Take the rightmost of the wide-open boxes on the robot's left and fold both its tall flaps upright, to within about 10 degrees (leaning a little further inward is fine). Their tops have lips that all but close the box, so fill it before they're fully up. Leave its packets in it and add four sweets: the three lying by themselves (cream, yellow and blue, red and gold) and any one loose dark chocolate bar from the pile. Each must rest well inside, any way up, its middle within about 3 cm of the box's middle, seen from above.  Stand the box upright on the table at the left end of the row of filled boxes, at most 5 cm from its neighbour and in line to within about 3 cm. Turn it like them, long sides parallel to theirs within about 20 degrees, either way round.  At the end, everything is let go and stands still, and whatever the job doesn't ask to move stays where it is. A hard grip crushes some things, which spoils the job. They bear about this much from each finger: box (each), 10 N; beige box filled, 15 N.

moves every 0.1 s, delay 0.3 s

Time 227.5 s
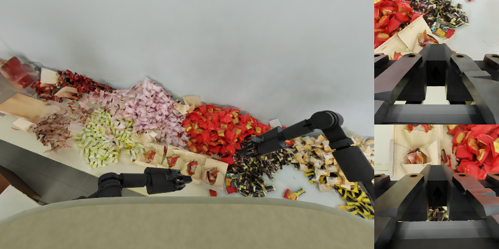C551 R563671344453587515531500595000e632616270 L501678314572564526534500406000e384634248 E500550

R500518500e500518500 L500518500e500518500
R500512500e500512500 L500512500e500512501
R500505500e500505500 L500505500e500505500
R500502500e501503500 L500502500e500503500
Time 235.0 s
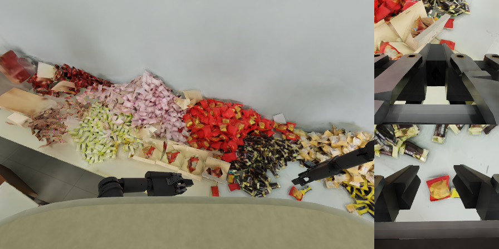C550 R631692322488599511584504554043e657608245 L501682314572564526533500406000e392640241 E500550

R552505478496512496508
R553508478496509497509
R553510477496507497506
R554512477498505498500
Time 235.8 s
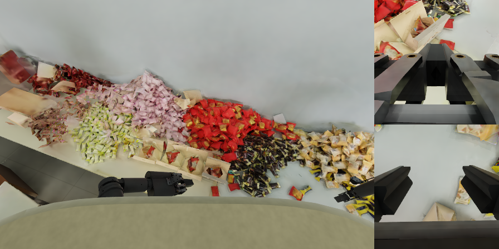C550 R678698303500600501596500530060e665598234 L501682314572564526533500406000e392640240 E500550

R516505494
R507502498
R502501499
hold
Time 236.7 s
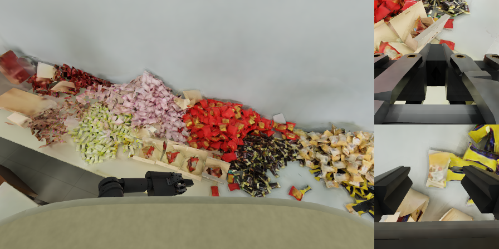C550 R694703296500600500596500529060e665598235 L501682314572564526533500406000e392640240 E500550

R504521495500508499476
R502518497500505500500
R500514500
R500507500
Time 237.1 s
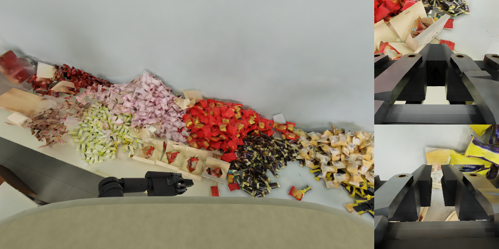C550 R695708294501600499598499522007e664600236 L501682314572564526533500406000e392640240 E500550

hold
hold
hold
R501502499
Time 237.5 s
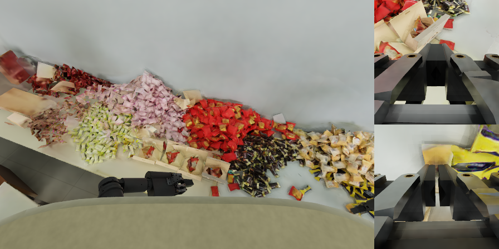C550 R695713294500600499598500519003e662603237 L501682314572564526533500406000e392640240 E500550

R501503498
R500502499
R500502500
R500502500
R500502500
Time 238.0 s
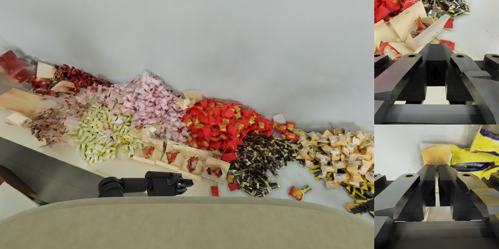C550 R696713294501600499598499519003e662604237 L501682314572564526533500406000e392640240 E500550

R500502500
R500502500
R500502500
R500502500
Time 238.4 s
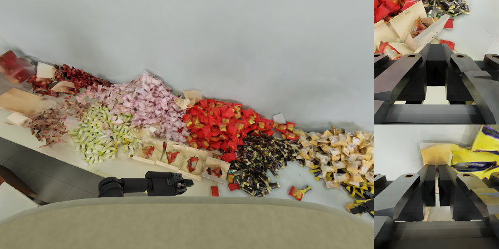C550 R696714293501600499598499519003e662604237 L501682314572564526533500406000e392640240 E500550

R500502500
R500500500
hold
hold
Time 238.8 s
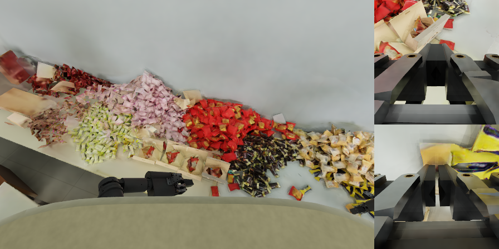C550 R696715294501600499598499519003e661604237 L501682314572564526533500406000e392640240 E500550

hold
R496501500
R492501500
R489500499
R487500500
R489501499
R490501499
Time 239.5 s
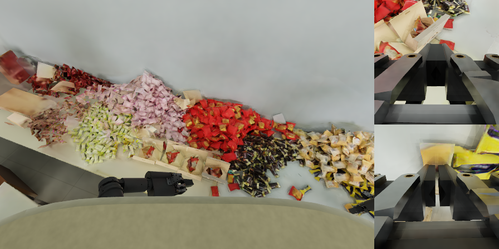C550 R694715294501600500598499519003e661604236 L501682314572564526533500406000e392640240 E500550

R494496499
R499490499
R500489500500500500540
R500490501500500500540
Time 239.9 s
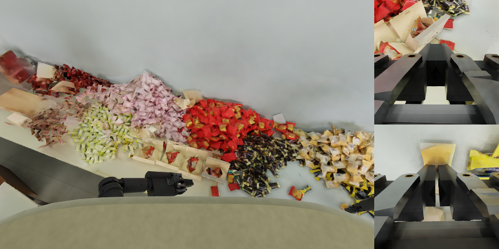C550 R689715294501600500598499519003e661604234 L501682314572564526533500406000e392640240 E500550

R500494500500500500540
R500499500500500500524
R500500500500500500512
R500500499500500500505
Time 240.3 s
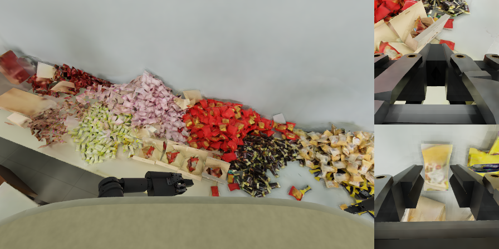C550 R689711293501600499598499519039e663602233 L501682314572564526533500406000e392640240 E500550

hold
hold
hold
R500506500500500500492
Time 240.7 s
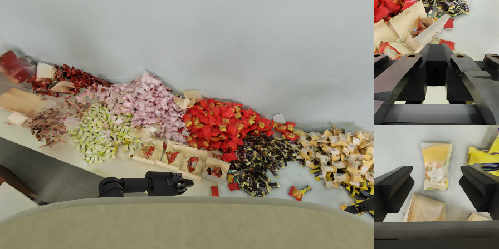C550 R689711293501600499598500519055e663602232 L501682314572564526533500406000e392640240 E500550

R501513500500500501492
R501515500500500501493
R500514500
R499508501
R500502501
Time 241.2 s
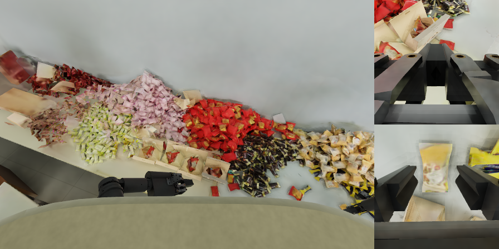C550 R689714293500600499598500519047e662604234 L501682314572564526533500406000e392640240 E500550

hold
hold
hold
R499502499
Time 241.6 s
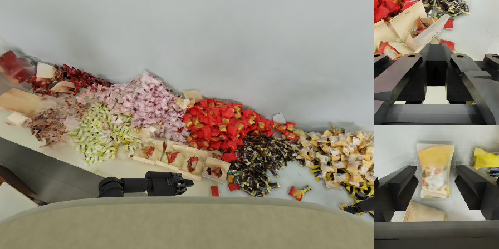C550 R689717293500600499598500519046e661605235 L501682314572564526533500406000e392640240 E500550

R499503499
R500503500
R500502500
R500502500
R500502500
R500502500
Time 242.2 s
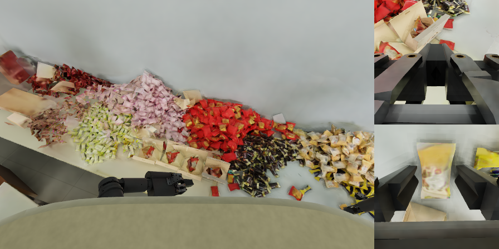C550 R689717293500600499598500519046e660606235 L501682314572564526533500406000e392640240 E500550

R500503500
R500503500
R500500500
R500500500
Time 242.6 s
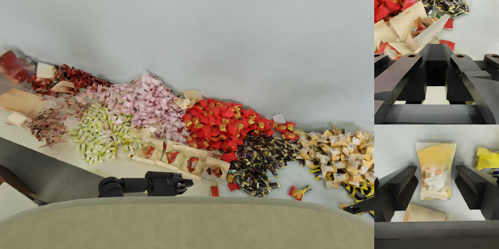C550 R689718293500600499598500519046e660606235 L501682314572564526533500406000e392640240 E500550

R500500500
R500499500
hold
hold
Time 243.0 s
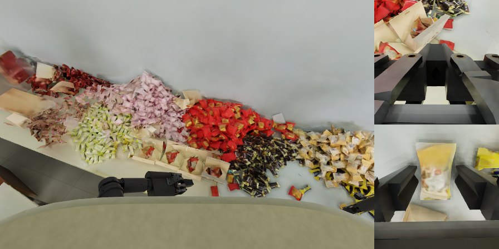C550 R689718294500600499598500519046e660606236 L501682314572564526533500406000e392640240 E500550

R500498499
R500496499
R500498500500500500477
R500500500500500500477
R500500500500500500484
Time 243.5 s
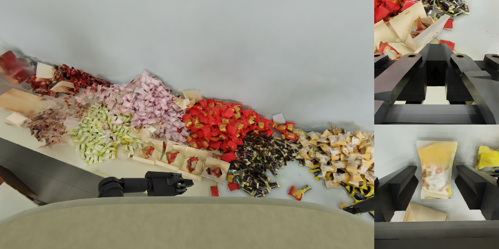C550 R689718293500600499598500519046e660606235 L501682314572564526533500406000e392640240 E500550

R500500500500500500492
R500500500500500500492
R500500500500500500492
hold
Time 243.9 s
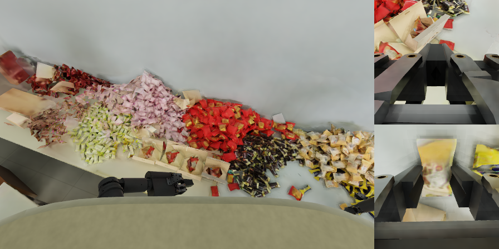C550 R689717293500600499598500518032e661605235 L501682314572564526533500406000e392640240 E500550

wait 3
R499494501
R499487502
R490477505500498500490
R481469508501496500490
R467467508501493500490
R454468510502491500490
R449473511502490501490
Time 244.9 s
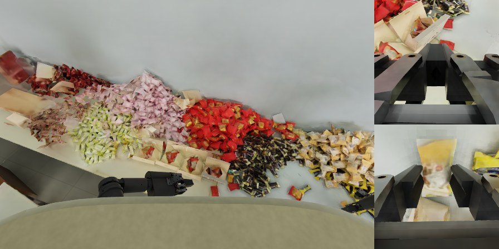C550 R686710295500600500598500520032e663602233 L501682314572564526533500406000e392640240 E500550

R449478511501490501490
R447485513502489501490
R446489515503487502490
R446493516502487502490
